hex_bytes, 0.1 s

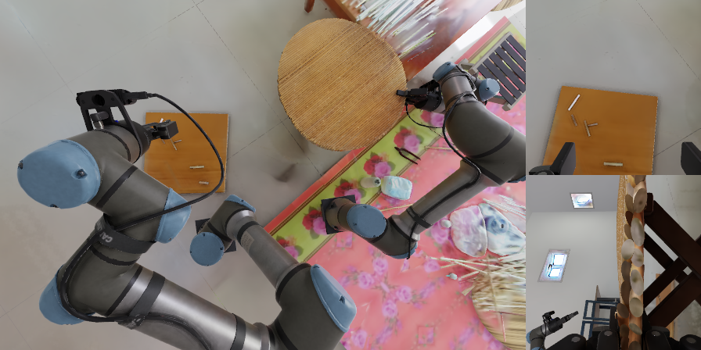R 650 826 420, -98 -5 18, -5 100 1, 16. L -243 527 162, -7 87 50, 99 0 13, 88. Camera 1081, 7 99 7, 100 -7 0

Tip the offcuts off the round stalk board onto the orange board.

800800800800800800F50800800800800800800000
